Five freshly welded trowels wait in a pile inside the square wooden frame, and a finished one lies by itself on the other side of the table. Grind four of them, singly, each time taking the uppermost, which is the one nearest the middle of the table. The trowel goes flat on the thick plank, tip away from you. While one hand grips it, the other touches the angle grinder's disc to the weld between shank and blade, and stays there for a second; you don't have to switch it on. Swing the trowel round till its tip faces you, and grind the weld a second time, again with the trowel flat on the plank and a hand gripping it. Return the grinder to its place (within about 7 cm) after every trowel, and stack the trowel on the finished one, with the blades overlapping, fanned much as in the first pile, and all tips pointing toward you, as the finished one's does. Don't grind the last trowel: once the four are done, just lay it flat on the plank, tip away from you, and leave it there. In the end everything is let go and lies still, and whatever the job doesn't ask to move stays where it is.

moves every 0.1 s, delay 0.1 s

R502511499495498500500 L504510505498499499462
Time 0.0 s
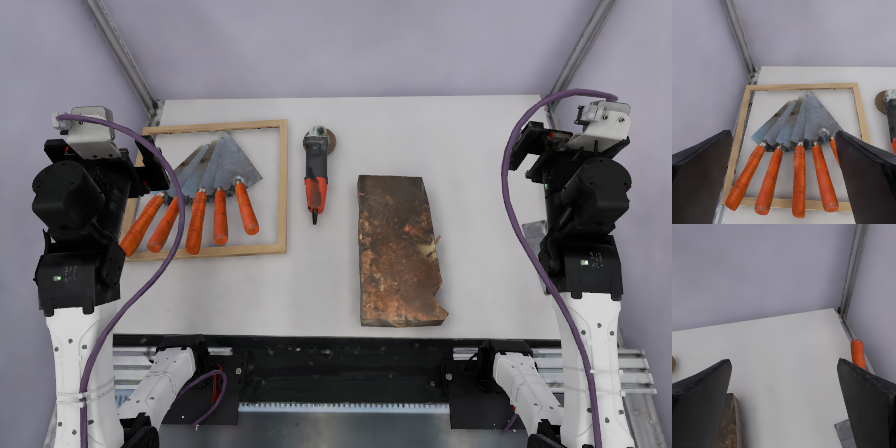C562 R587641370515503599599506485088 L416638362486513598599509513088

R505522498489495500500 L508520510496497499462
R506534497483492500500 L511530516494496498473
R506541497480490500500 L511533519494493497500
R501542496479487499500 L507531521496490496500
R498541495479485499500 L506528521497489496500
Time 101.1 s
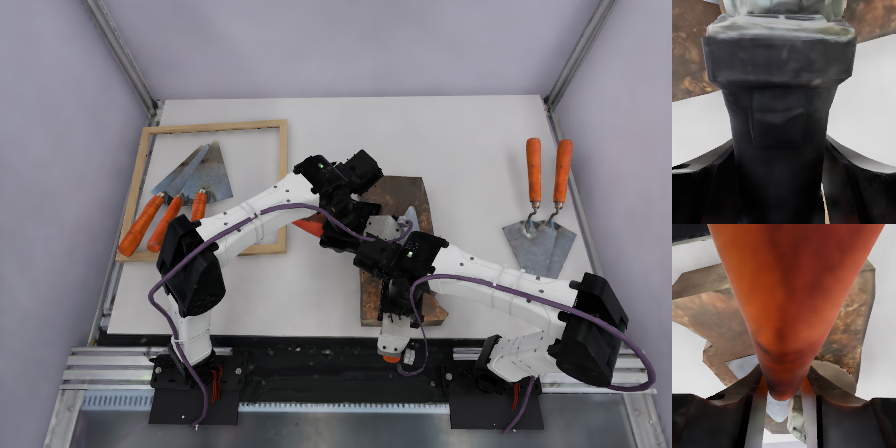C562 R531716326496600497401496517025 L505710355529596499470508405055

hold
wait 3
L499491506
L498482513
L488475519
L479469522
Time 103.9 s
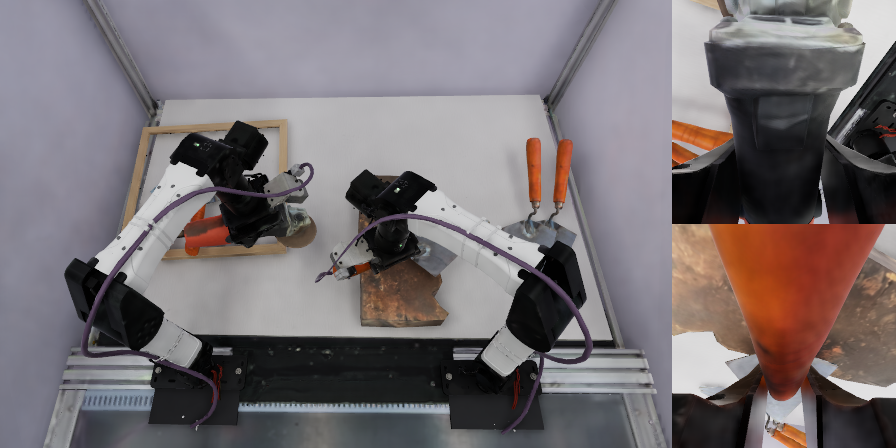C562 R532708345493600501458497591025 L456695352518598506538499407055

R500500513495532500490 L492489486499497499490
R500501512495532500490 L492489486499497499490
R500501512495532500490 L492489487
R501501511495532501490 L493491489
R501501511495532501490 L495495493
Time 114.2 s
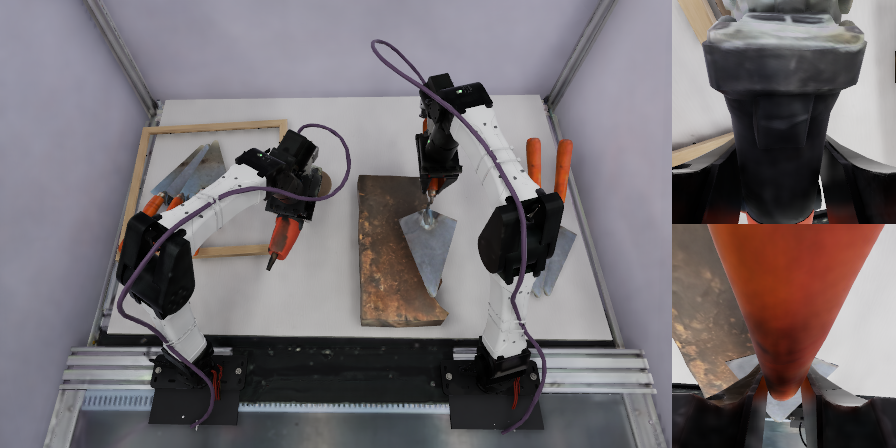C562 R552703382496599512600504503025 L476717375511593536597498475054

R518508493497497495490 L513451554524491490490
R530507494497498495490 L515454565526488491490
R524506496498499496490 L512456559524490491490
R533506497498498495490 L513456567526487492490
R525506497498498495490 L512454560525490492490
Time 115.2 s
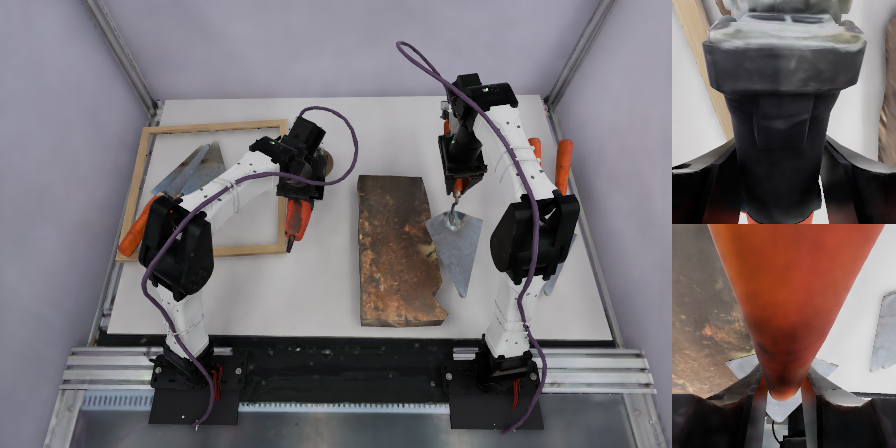C562 R565704382499599511600500505025 L480719389507589544599498487054

R520507496498498495490 L508448556526490493490
R517507496498499496490 L508447554525491493490
R527507497498499495490 L508447561527489493490
R522507497498499495490 L506445557526490493490
R519507497498499495490 L506443555527490493490
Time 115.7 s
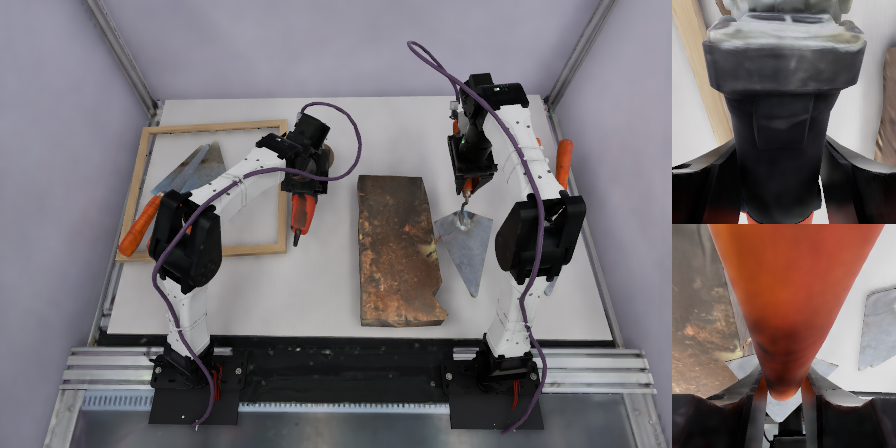C562 R570704382501599510600499506025 L482721395505588547600499492054

R512507496498499496490 L504442548526492493490
R507507496498498496490 L503441543525493493490
R505507496498498497490 L504441542525493493490
R505507496498499497490 L504441542524493493490
R518510498499499496490 L507448554526491493490
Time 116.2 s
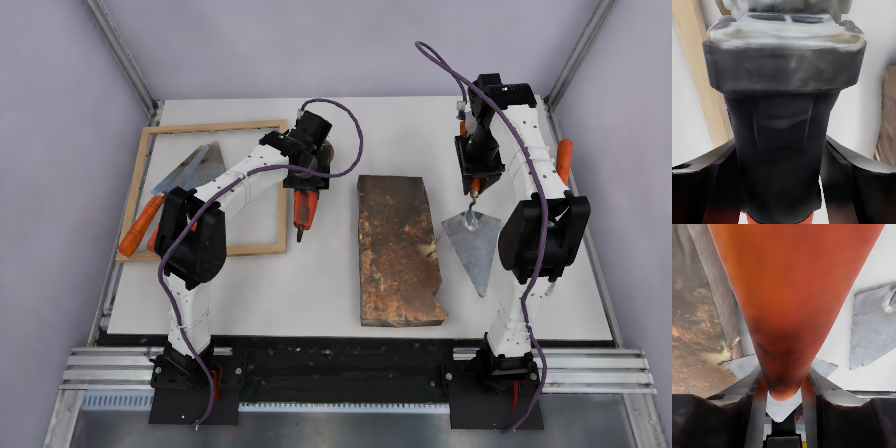C562 R573704381502599510600497506025 L482721398503587549600499494054

R531511500500499495490 L510458563526489493490
R539515503500499495490 L511480561522490494490
R545517505501499495490 L511507553516492496490
R544520506501498495490 L510527540510495498490
R539522506501497495490 L508534528505497499490
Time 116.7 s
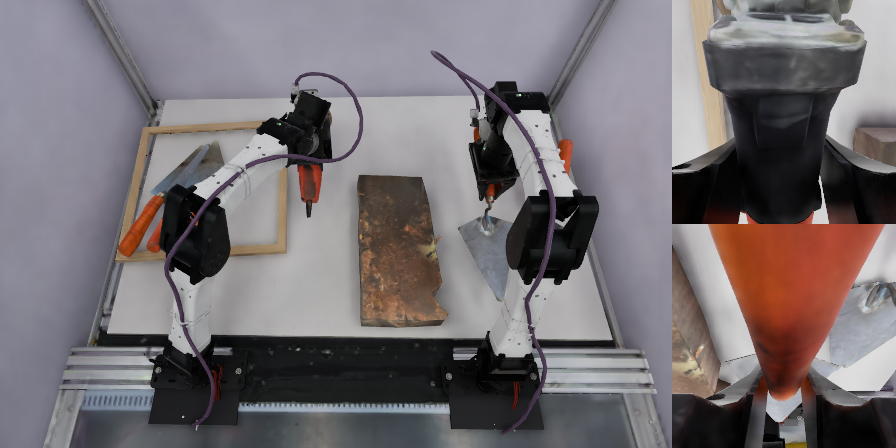C562 R584709381506599508600493506025 L483713413502577564600495503054

R527516506501497496490 L508521522506499498490
R524515508501497496490 L508501521509499497490
R521515509501498497490 L509486522512499495490
R521517508500498497490 L509480522513499494490
R521518506 L509481520512499495490
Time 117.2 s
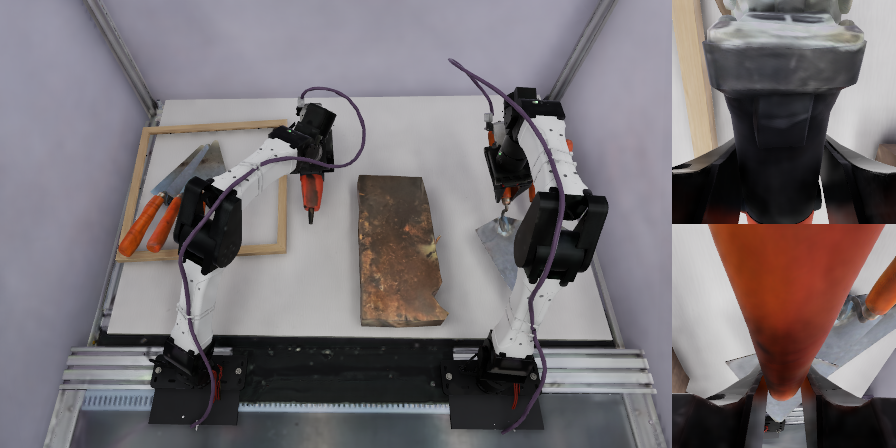C562 R594714383510599511599490508025 L483725414499580560600499504054

R518518505498499498490 L508482518511499495490
R514519506497500498490 L507483517511499496490
R512521505496500499490 L507483517511499496490
R511522505496500499490 L506485515510499496490
R512521506496500499490 L504487512508499497490
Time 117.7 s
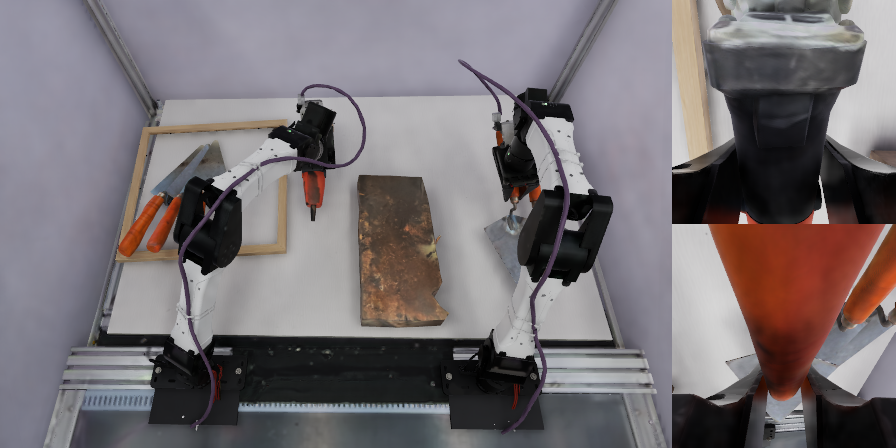C562 R599715384511599513599488509025 L485724416500578563600496504054

R512518507497500499490 L503490508506499498490
R510517506497500499490 L501492504504500499490
R507514506 L501494502
R505511506 L502494502
R505510506 L502493502503500498490
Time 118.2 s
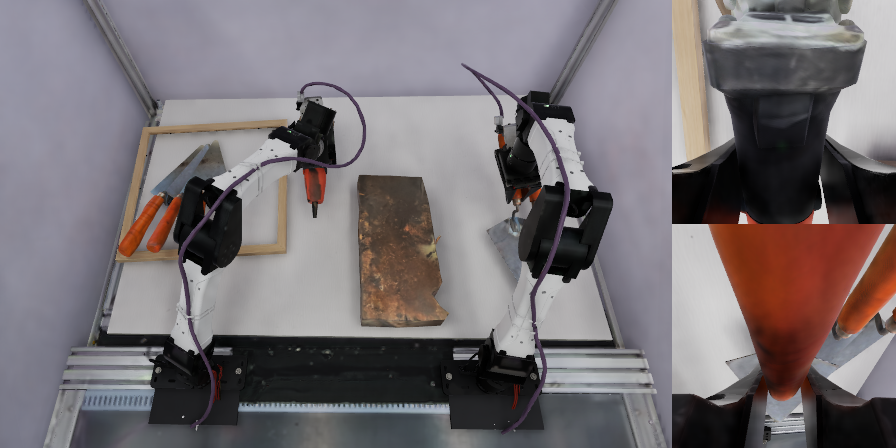C562 R601718384511599511599488509025 L485723418500575566600496505054

R505510506 L503490504503500498490
R505510505 L503490504503500498490
R504509505 L503489505503500498490
R503504503 L503489504503500498490
R502499503 L503489504503500498490
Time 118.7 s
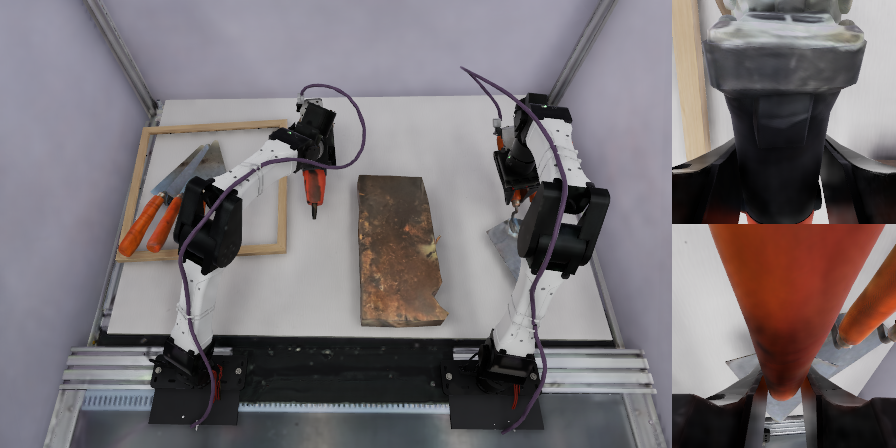C562 R602721385511599509599488509025 L485724418500576565600496505054

R501497502 L503489505503500498490
R501498501 L503489505503500498490
L503490504503500498490
L503492504503500498490
L503493504
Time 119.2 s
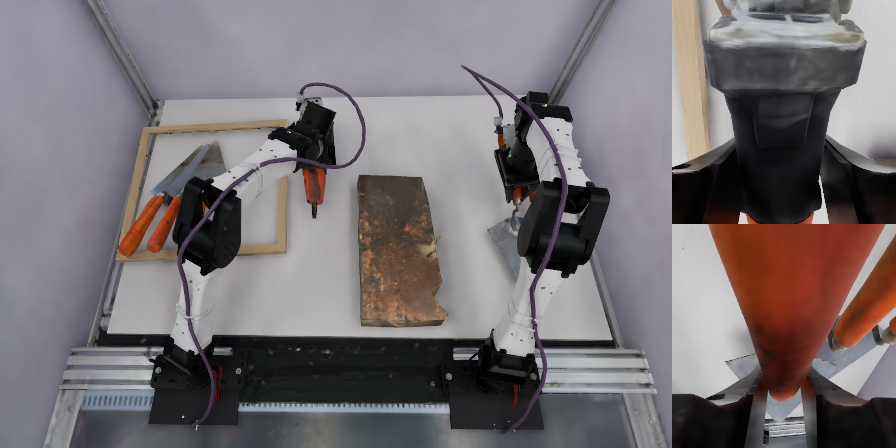C562 R603721386512599510599487509025 L485723418500575566600495505054

L503495504
L503498504
L503499504
L503499504
L503499504
L503499504
L503499504
L503499504
L503499504
L503499504
L503499504
R500504499 L503508503498501499490
R500508500 L503518503495501499490
R500511500 L503526502492501499490
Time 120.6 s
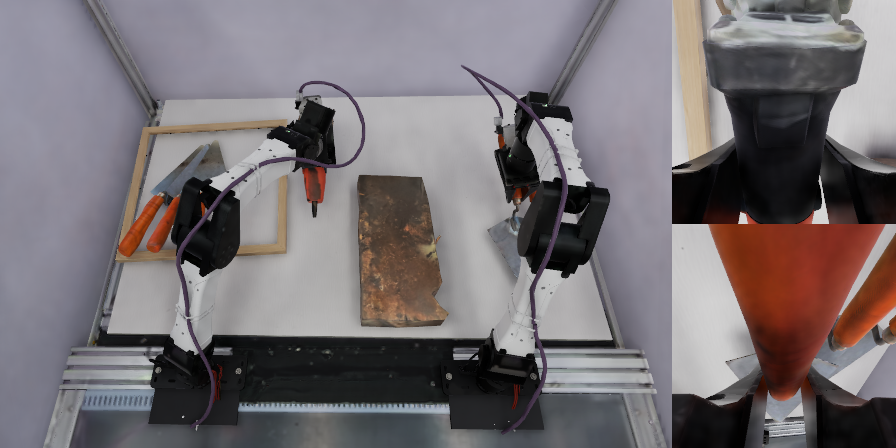C562 R603721386512599510599487509025 L485721418501574567600495505054

R500514500 L503535501489501499490
R500515499 L502546499487501499490
R500513499 L499552496486501501490
R500513499 L497557492485501502490
R500513499 L497555490485502502490
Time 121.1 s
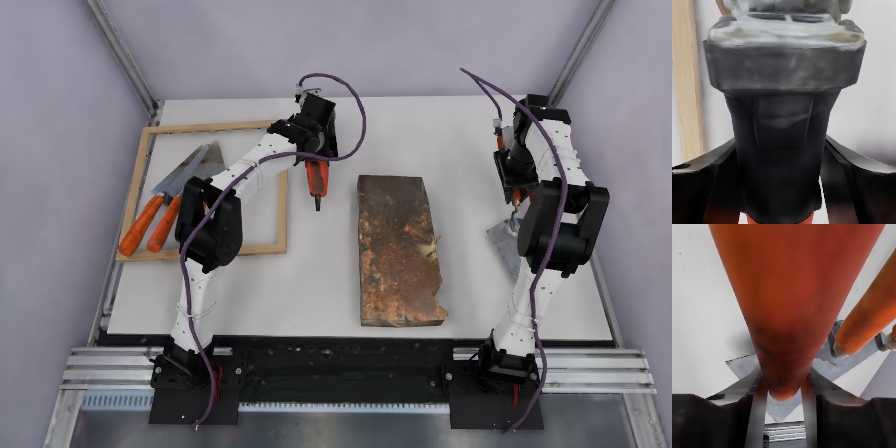C562 R603722387512599511599487509025 L486720421502575566599492506054

R500515499 L499550492487502501490
R500514498 L500544494489502501490
R500516499 L500541496490502500490
R501517499 L500541496490502500490
R501518499 L500542496489502500490
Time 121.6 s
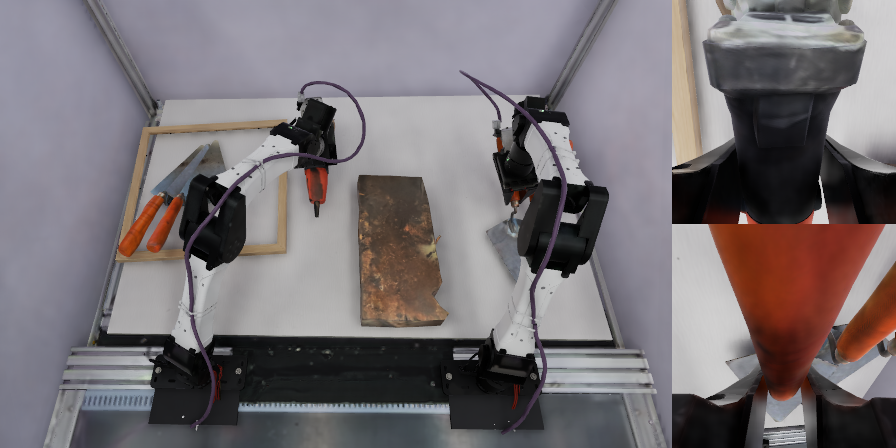C562 R603724387512599511599487509025 L486726419502578562600493506054

R500516498 L499541495490501501490
R500512498 L499540494490501501490
R499510498 L498538492490501501490
R499509498 L498537492490502501490
R499508498 L498537492490502501490
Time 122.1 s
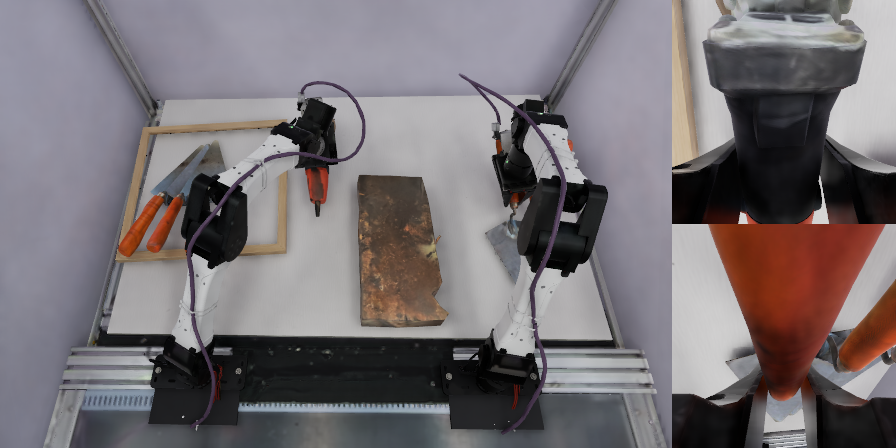C562 R603726387512599511599487509025 L486727420502579561600492506054

R499508498 L498537492490502501490
R499508498 L498535492491502502490
R499506498 L498529493492501502490
R500503499 L498517494495501502490
L499504496
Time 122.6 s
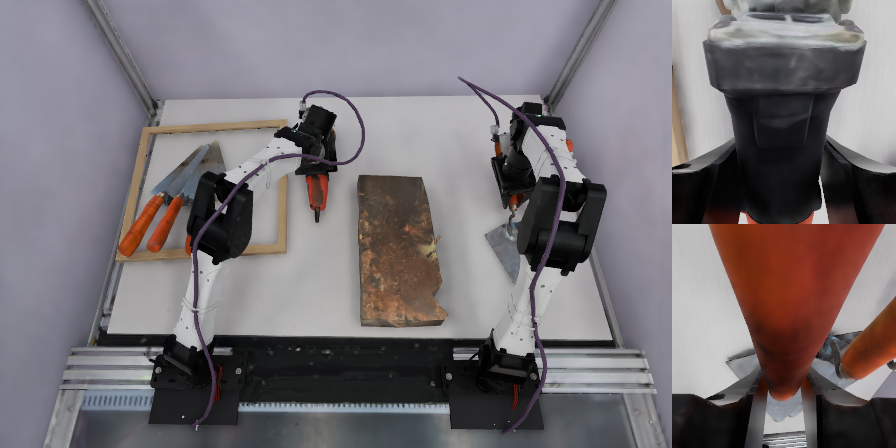C562 R603728387512599510599487509025 L486736419502583556600493506054

L500498497
L500498497
L500498497
L500498497
L500498497
L500498497
L500498497
L500499497
L499498498
L499499498
R500500500500500500514 L499499498499500500527
R500500500500500500512 L499499498499500500527
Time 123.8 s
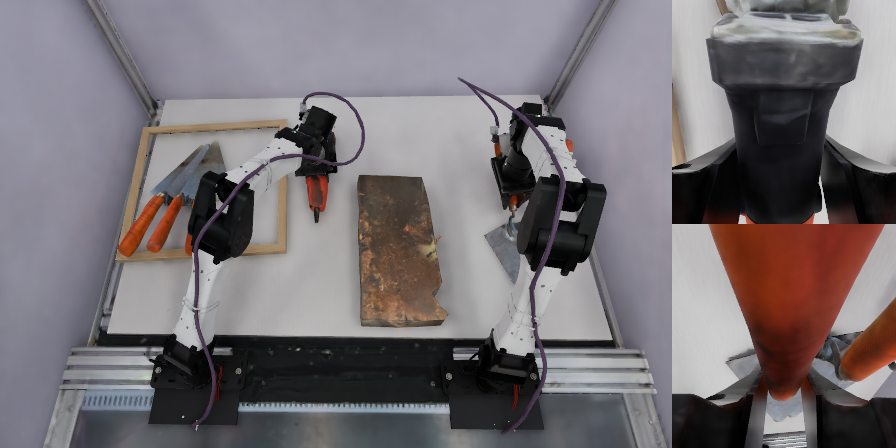C562 R603729386512599510599487509025 L485737419502583555600493506054

R500500500500500500511 L499499498499500500525
L494519486493500503500
L491550476485501506500
L490565473481501508500
L489564474482501508500
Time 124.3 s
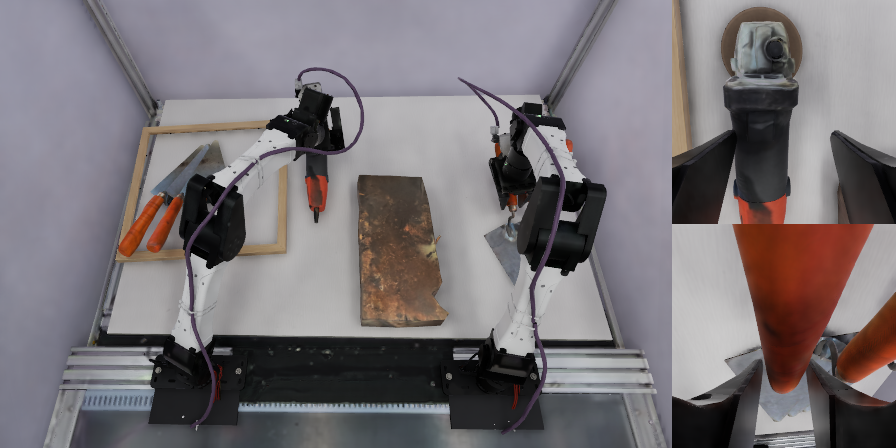C562 R603729386512599510599487509037 L488719426507573568599486505080

R499487500 L491548473484501508508
R498475500 L493525475489501506508
R498461500502500500500 L497488482496500504506
R498452501505500501500 L501458490503500501500
R498450495511499503500 L502440492507500500500
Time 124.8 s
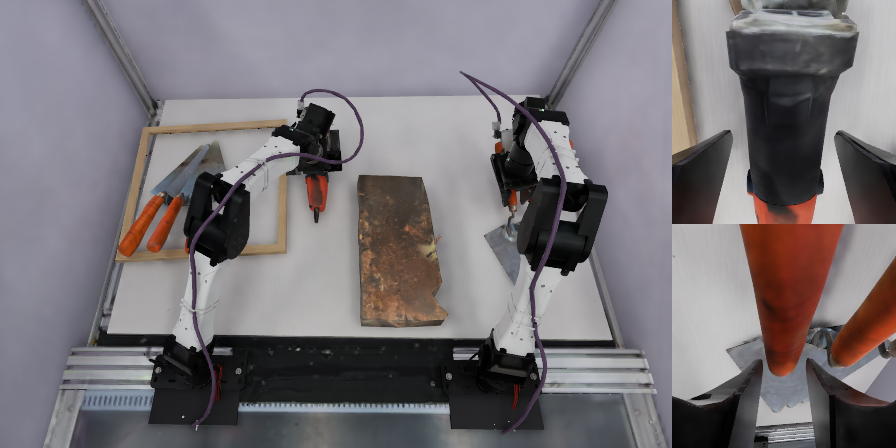C562 R603724387512599509599487509037 L484733417501584555600495506087

R498447490518499504500 L503425495511500499500
R498443488526498506500 L498417496513499499500
R498445489530498506500 L492417496514499499500
R498454494532497507500 L482427493513499500500
R498462498532497507500 L473437490513499501500
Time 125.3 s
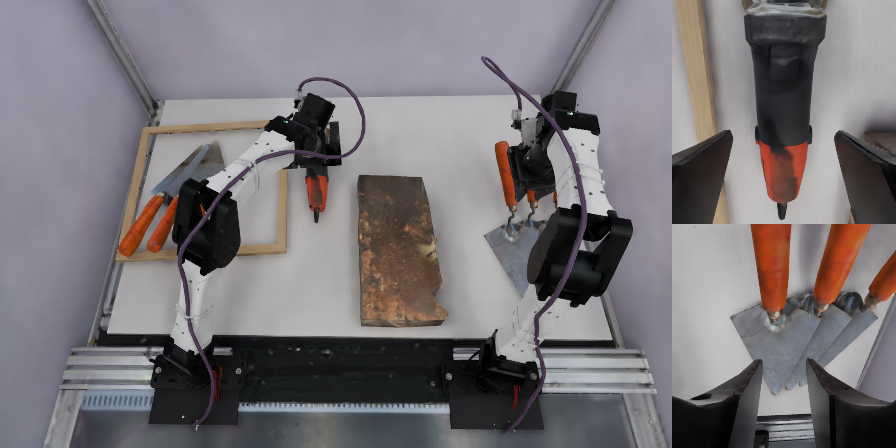C562 R604707380509596527599489506037 L484717413501581559600495505087

R498469498532496507540 L463453486511499502463
R498470498534496507540 L457465487511499502463
R498468498535496507540 L453472493512498501473
R498465499536496506513 L451475497513498500500
R498465503534496505509 L453474498514499500500
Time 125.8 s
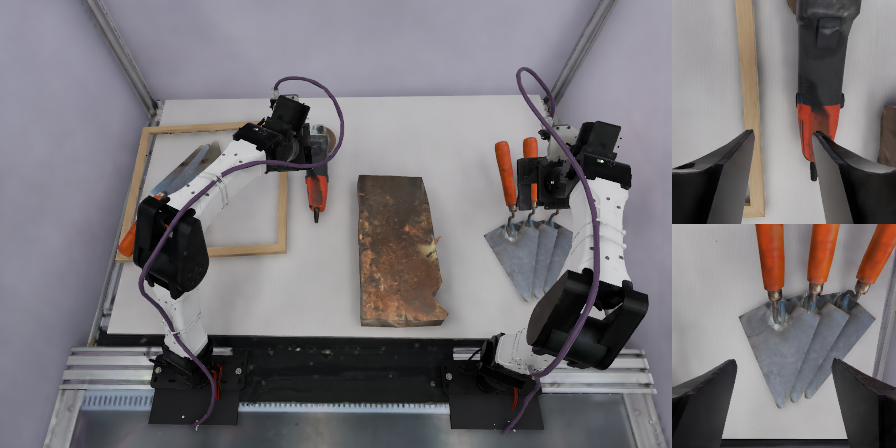C562 R606699371502583555600496502083 L471708404498578563600498505050

R497467504532495504500 L456473498514501499500
R495474509524495503500 L459473498514502499500
R495480512517494502500 L460474498514502499500
R494485514512495501500 L460476497514502499500
R495489512509495500500 L460477496513502499500
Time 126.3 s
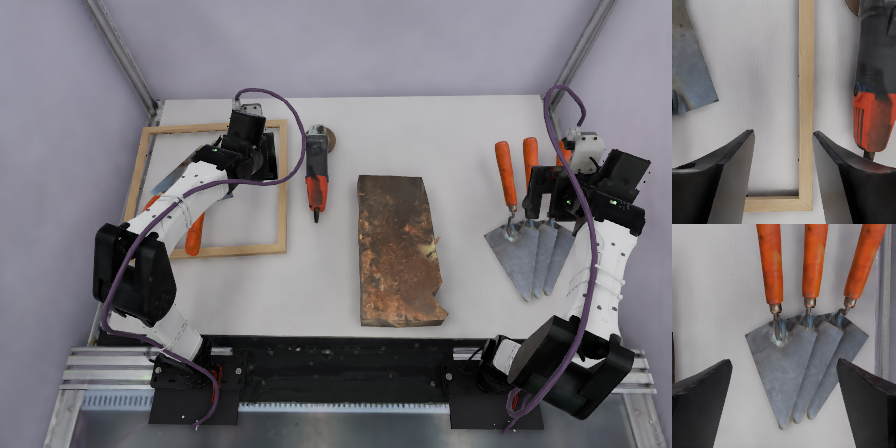C562 R607693368499568574600500501088 L452706398496573568600499507050

R495491510508496500500 L459478496513503499500
R495492509507497500500 L459477497513503500500
R496492507506497500500 L460478496513503500500
R497492505504498500500 L461479496513504500500
R499494503503499500500 L461480495513504501500
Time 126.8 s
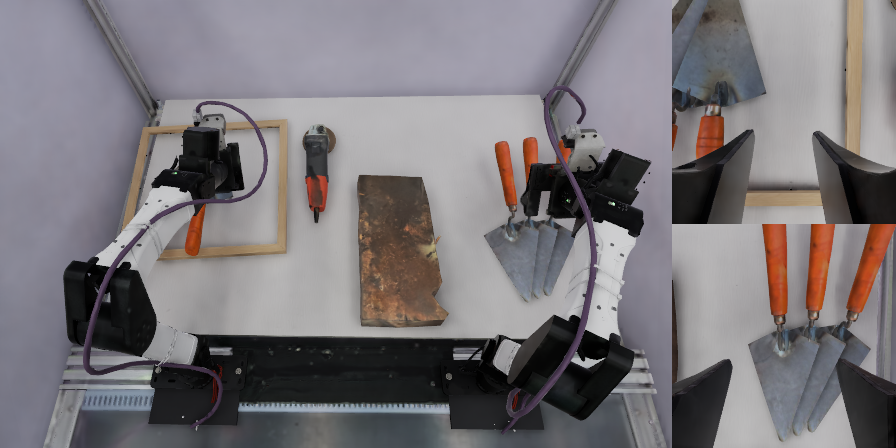C562 R606692371497564577600500504088 L434704392495568573600499508050

R499497501 L462480495513504501500
L474481500511504501500
L479481501511505501500
L482482502510505501500
L480484500509504501500
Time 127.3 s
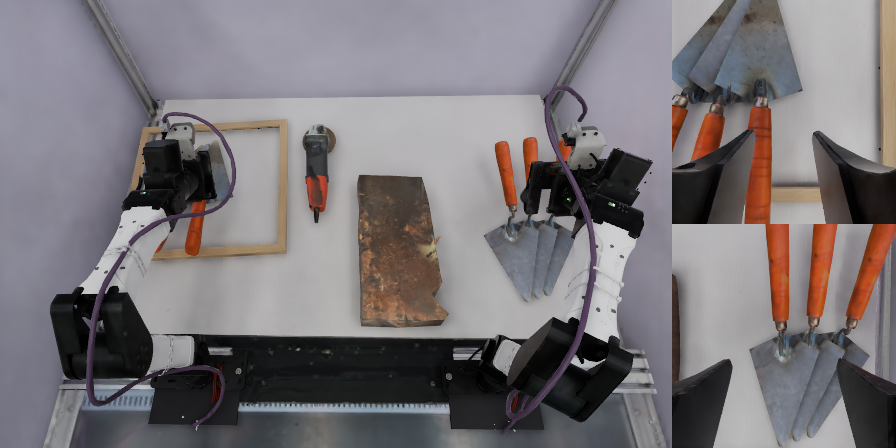C562 R606690371496562579600500505088 L421703387495564577600499508050

L481483501509503501500
L486482503509504501500
L489484503509504501500
L490484503508503501500
L491484503508503501500
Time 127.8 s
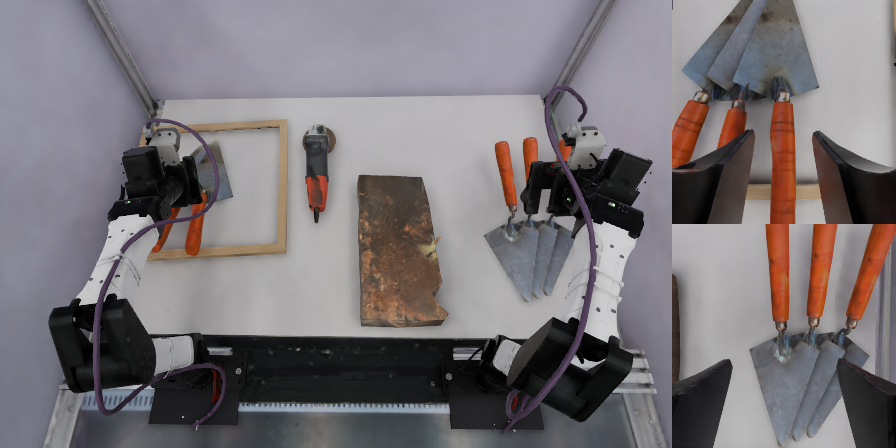C562 R606690371496562579600500505088 L415703385495562578600499507050

L491483504508503501500
L491484504508502501500
L491485504508502502500
L494485504508502502500
L496485505507502502500
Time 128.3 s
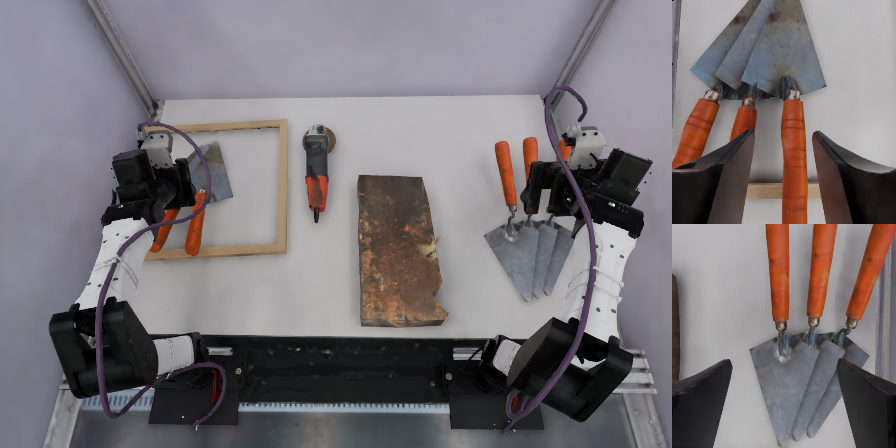C562 R606690371496562579600500505088 L411703384496561579600499506050

L498484506507502501500
L498484507507502501500
L498484507507501501500
L497484507507501501500
L497485506506501501500
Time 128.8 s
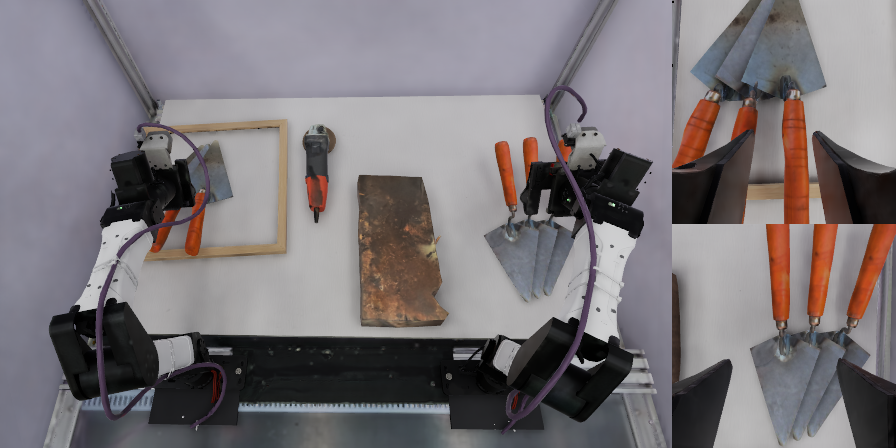C562 R605690371496562578600500505088 L411702384496560580600499505050

L498489505505501501500
L499493503503501501500
L500496502
L500498501
hold
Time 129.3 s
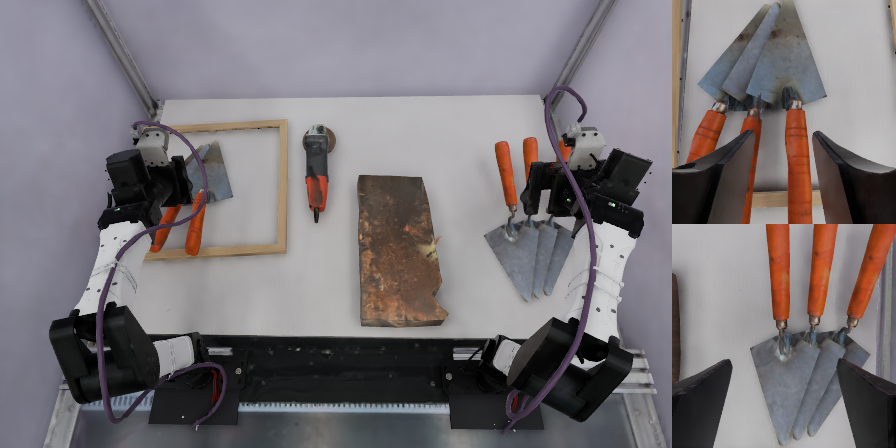C562 R605690371496562578600500505088 L411699385497556583600500504050

hold
L502509502496499504500
L505518505491499508500
L507529507486498513500
L509538509482497516500
L506543507481495517500
L501543504482494518500
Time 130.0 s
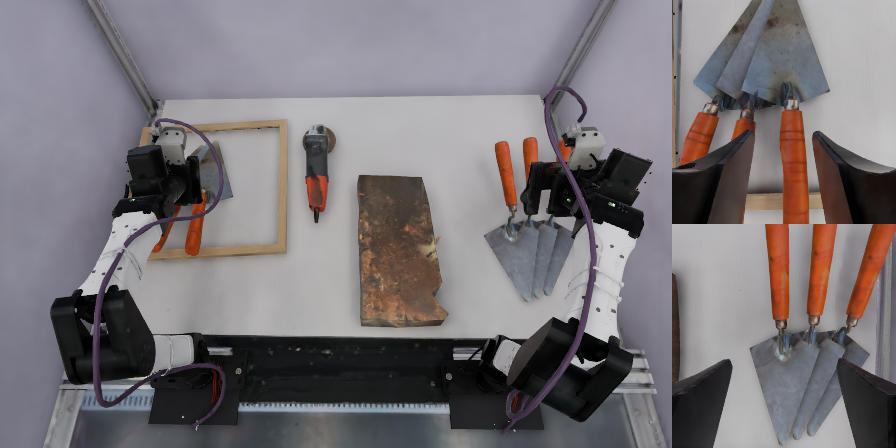C562 R606690371496562578600500505088 L414706388492563577600510502050

L496540501486494515500
L494535500490494511500
L493527500494495508500
L495524500497497506500
L498526498497498504500
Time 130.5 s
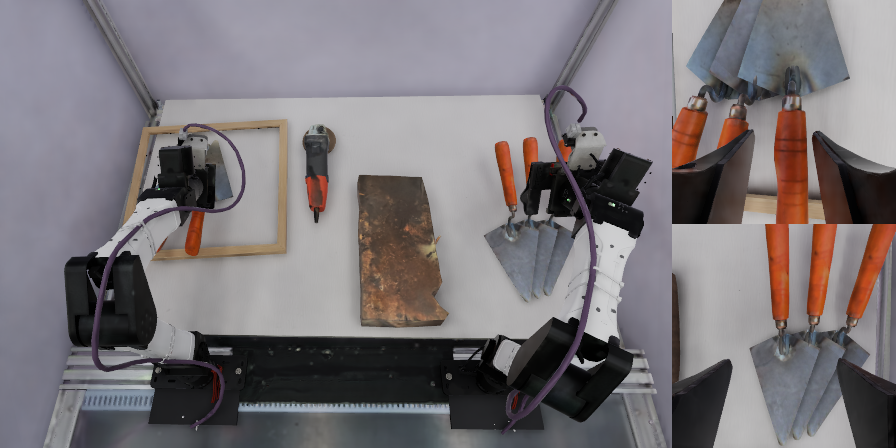C562 R606690371496562578600500505088 L414717390481570569597522505050

L500528496496499503500
L500526495495499503500
L501524495496499502500
L500523494496499502500
L501525493496499502500
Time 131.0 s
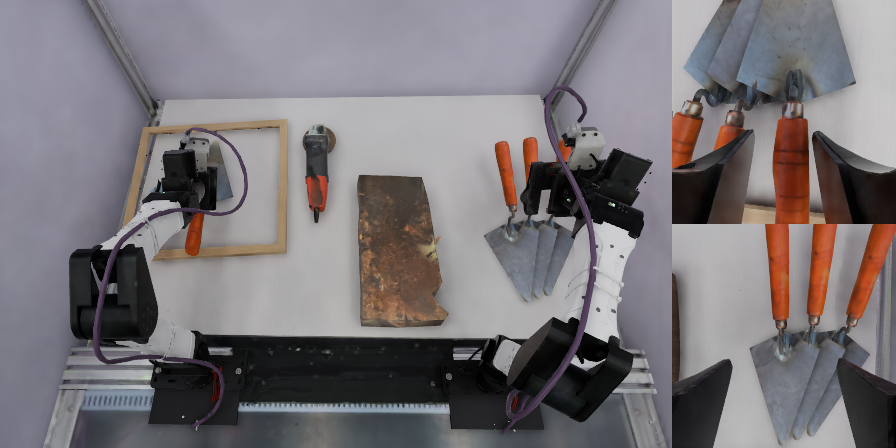C562 R606690371496562578600500505088 L414721391479569569597523505050

L501526493495499502500
L500525493495499502500
L500522493495499502500
L500518493495499502500
L500517493495499502500
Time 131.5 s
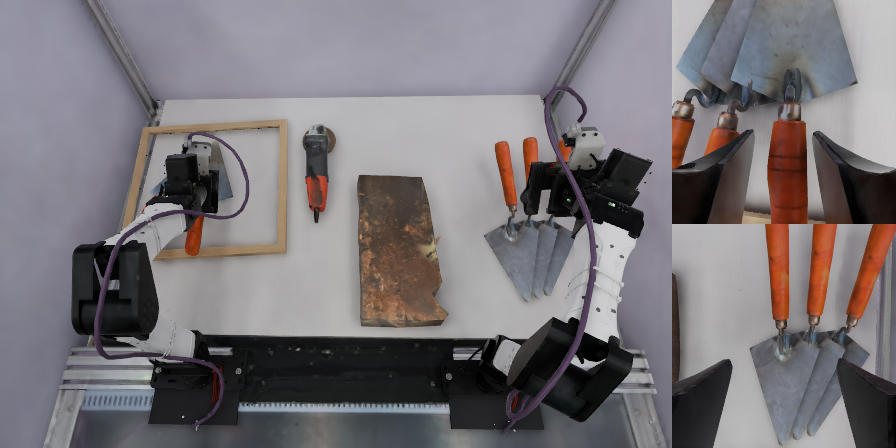C562 R606690371496562578600500505088 L414724391479569569597523505050

L500517492495499502500
L500517492495499502500
L500517492495499502500
L501516492495499502500
L501510494496500501500
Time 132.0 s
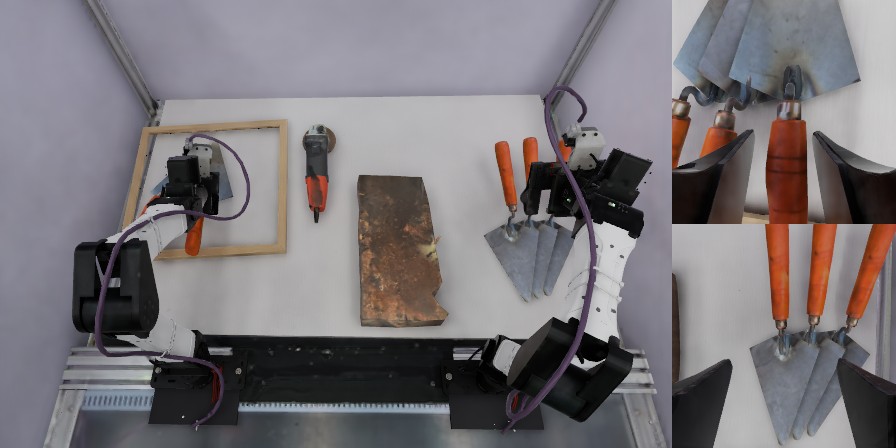C562 R606690371496562578600500505088 L413727390479570568597524505050

L501503498
hold
hold
L500499499500500500460
L500499499500500500460
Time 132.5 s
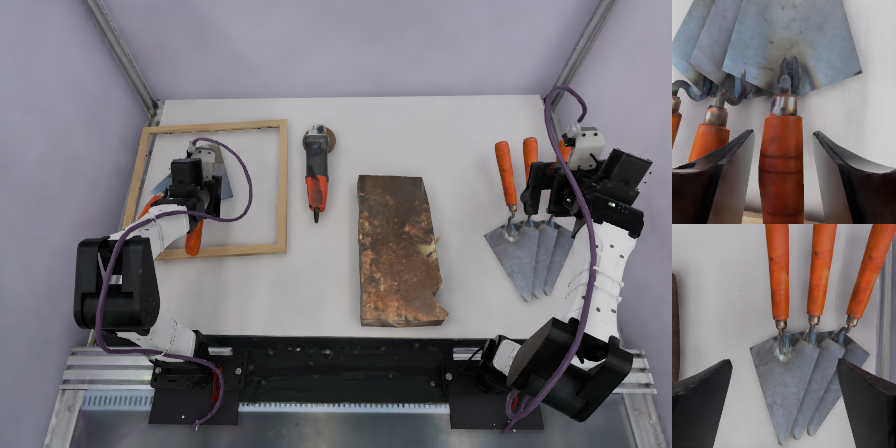C562 R606690371496562578600500505088 L414728389478571566597525505044

L500499499500500500462
L499499500500499500475
L499499500500499500475
L499499500500499500474
L500487501
L501475501
L504461502
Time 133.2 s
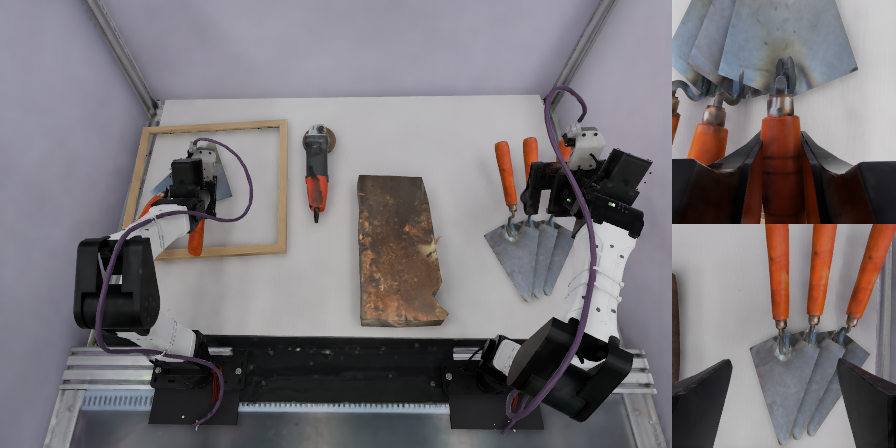C562 R606690371496562578600500505088 L414728389478572566597525504027

L507449503502500500490
L514441503507501500490
L520436506512502499490
L525433509517502499490
L527431512519502498490
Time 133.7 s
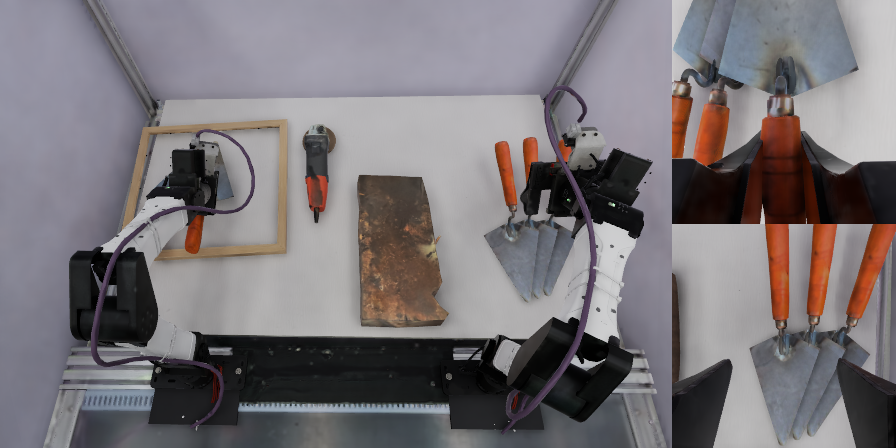C562 R606690371496562578600500505088 L418719385479575562596527500027

L531436509519501497490
L534441505518500497490
L537449499517500496490
L538454496516499496490
L537460493515498495490
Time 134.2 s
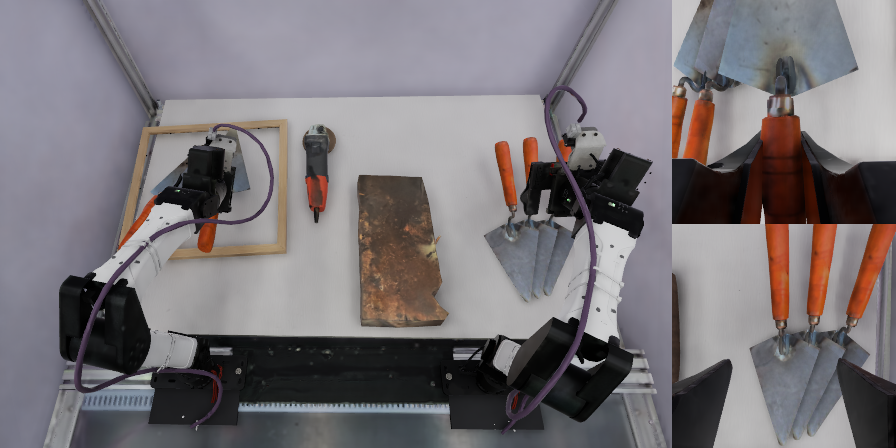C562 R606690371496562578600500505088 L431708383484570570596527495027

L536465491513497495490
L536471488512497495490
L535475487511496495490
L535476486511496495490
L534477485511495494490
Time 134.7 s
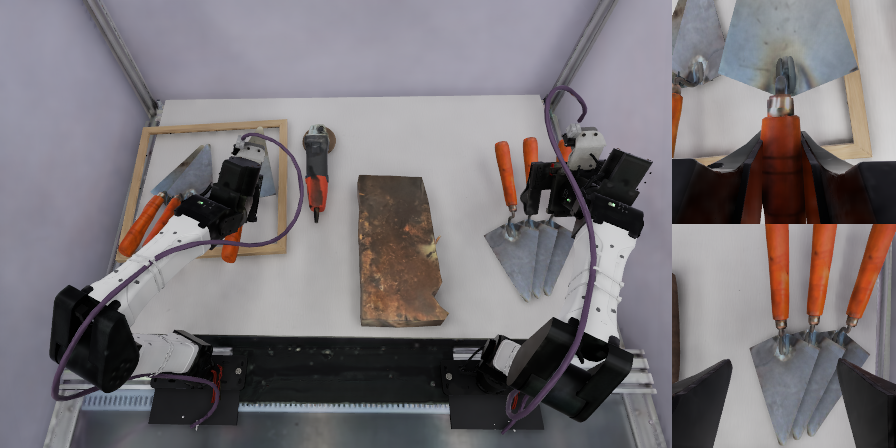C562 R606690371496562578600500505088 L448704375488567573596526491027

L534477485511495494490
L533477485511494493490
L534476486511494493490
L534476487510494493490
L536476489510494493490
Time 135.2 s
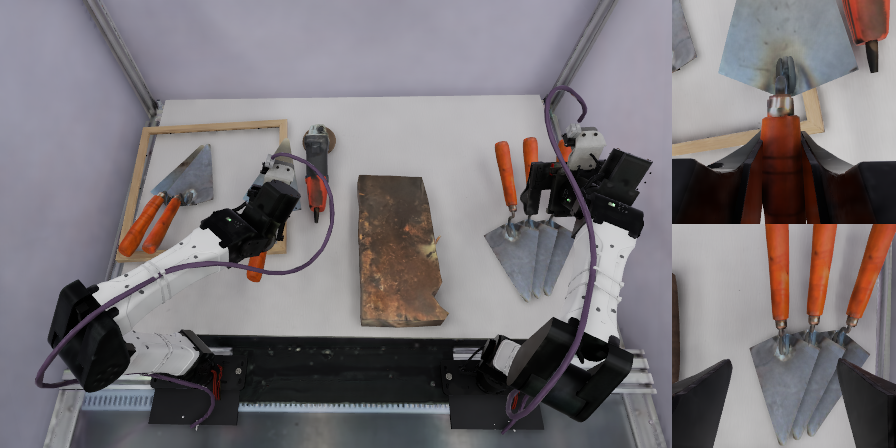C562 R606691371496562578600500505088 L462705365492566575596525488027

L538476490510494493490
R499500498497494499473 L538479490509494493490
R498501495494488498473 L537480489509494494490
R496501492491481496480 L537480489509494494490
R493501489489476496500 L537480488509494494490
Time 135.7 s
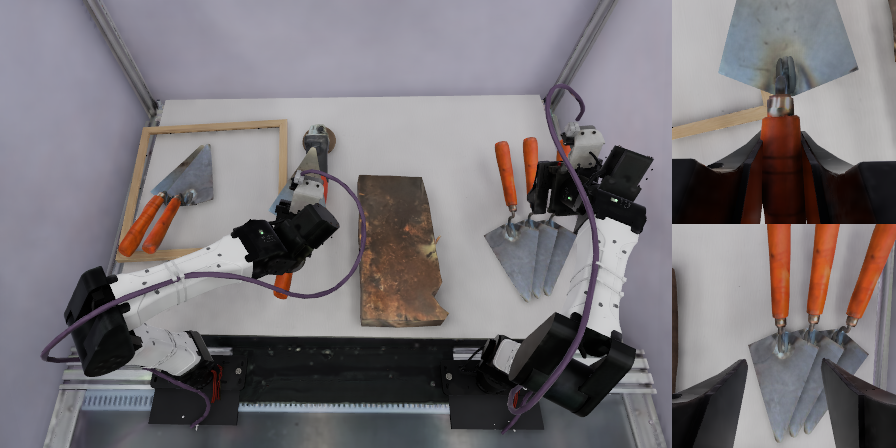C562 R606691371494565576600499509062 L478704357496565576596523486027

R490503486488473495500 L537480488509494493490
R488505484487472495500 L536481488509494494490
R486506481487472495500 L536481488509494494490
R486506480487471495500 L537481488509494494490
R486505480487471494500 L536481487509495494490
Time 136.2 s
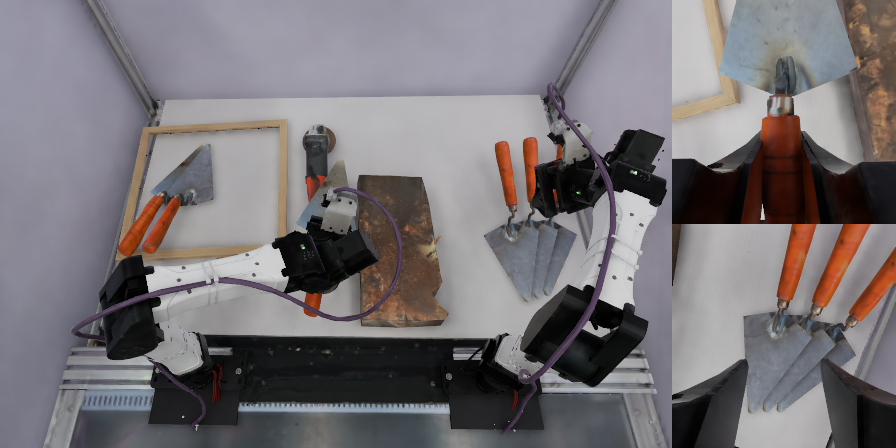C562 R606691369481575563593493536061 L494704348499564577597520485027

R486505481488471494500 L536481487509495495490
R486505480488471493500 L535481487509495495490
R486505480488471492500 L535482487509496495490
R487504479488471490500 L535483487509496496490
R489504479489472490500 L534482486509497496490
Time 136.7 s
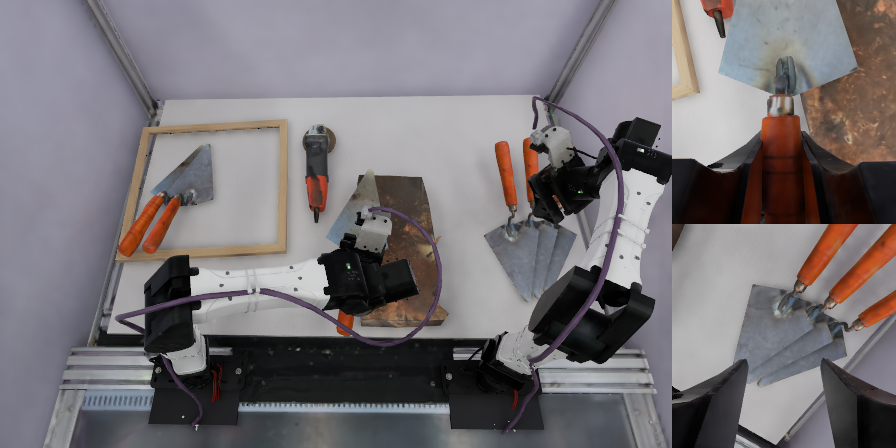C562 R604692366472584546577490563061 L509703339502563577597517484027

R491505478489472489500 L535482487509497496490
R492505478490473488500 L534482486509497496490
R493505479491473487500 L533484487508497497490
R493504480491473487500 L532486487508497497490
R495502483493480491500 L520486494508497498490
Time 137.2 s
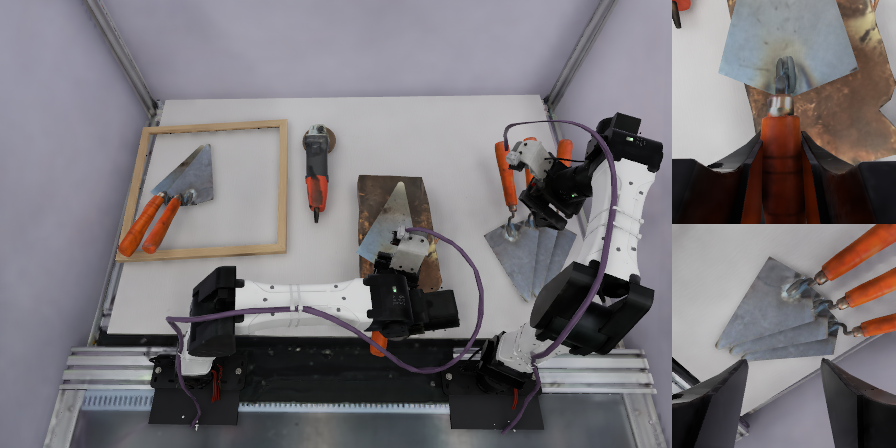C562 R602693362474592531552487584061 L526704330505563578597514482027

R495502482494480490500 L511494498506497499490
R496501482495480490500 L505499502504496499490
R495501483495482492500 L505498504504496499490
R494501482495482492500 L505502505501497499490
R494502480495484492500 L503503505499497499490
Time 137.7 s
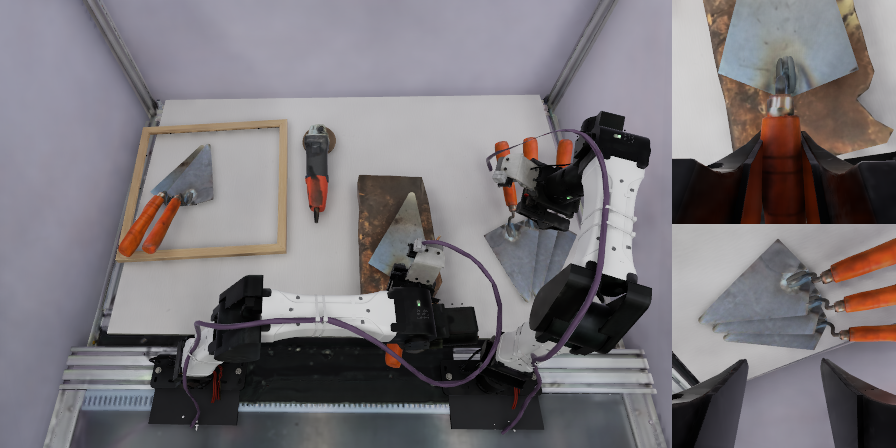C562 R602693361480595524531483594061 L531708326503564577597515483027

R493503480495486494500 L501500505499497498490
R493502481495490496500 L501501505498497498490
R495502483495494498500 L501502507498497498490
R495503484495496499500 L501504508497497499490
R494503485495497500500 L500505508497497499490
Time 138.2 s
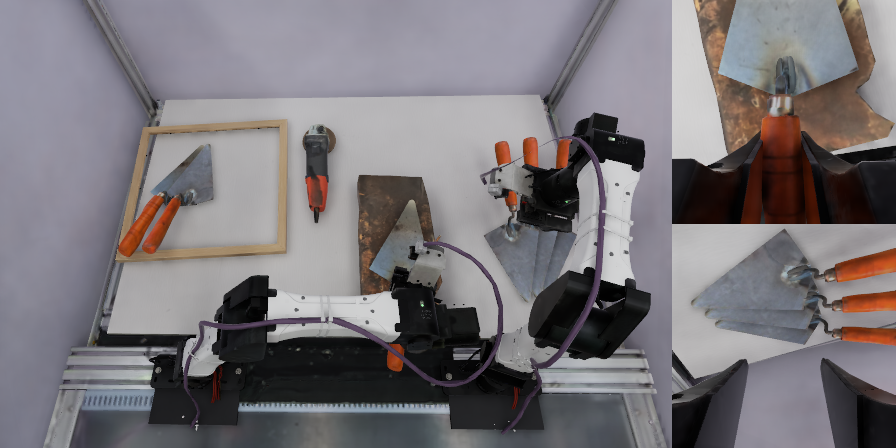C562 R602693360485596521519481596061 L531711325503568574597515482027

R493503485495498501500 L500506508497497500490
R493502486496498501500 L500505507497497500490
R496501490497499501500 L500503507
R498501495 L500500507
L500496507
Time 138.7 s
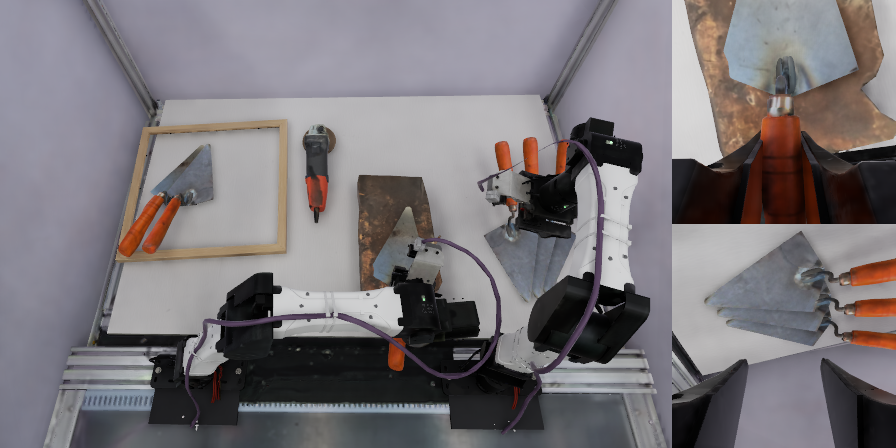C562 R601693356484597517517485598061 L531714325501572570597515483027

L500495507
L500495507
L500495507
L500495507
L500496507
L501496506
L501496502
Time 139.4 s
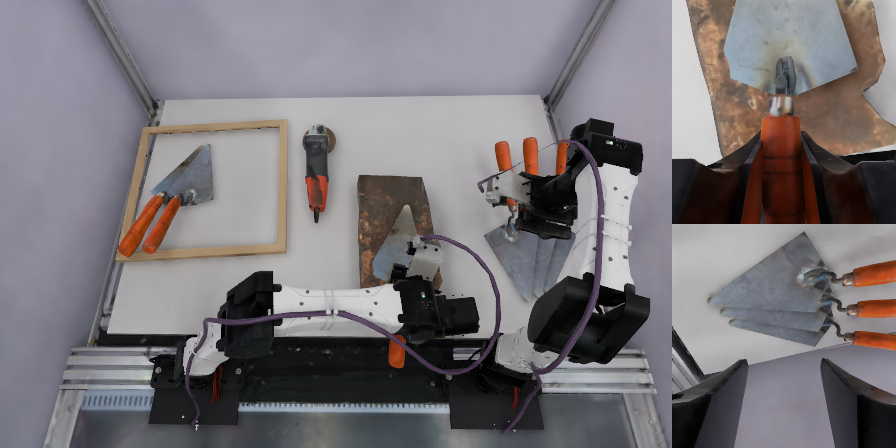C562 R601693355484597517516486598061 L531714327500572570598514485027

L501497499
L500498498
L499498498
L499498499
hold
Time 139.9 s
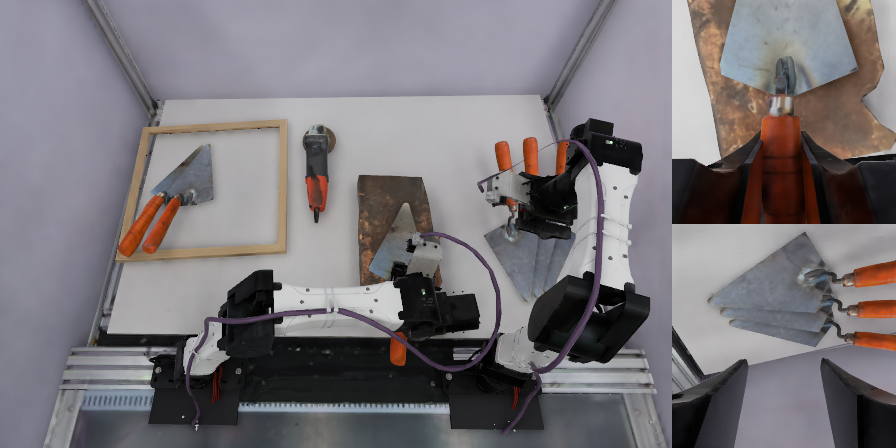C562 R601694355484597516516486598061 L531714328500572570598514486027

hold
hold
hold
hold
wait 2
L500499499500500500521
